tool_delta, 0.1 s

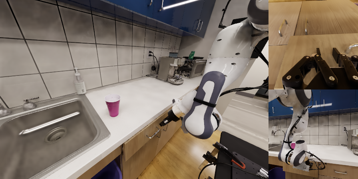R 222 477 456, -30 90 33, -77 -2 -63, 36. Camera 553, 1 42 91, 100 -3 0

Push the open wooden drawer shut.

R484496510502501497499
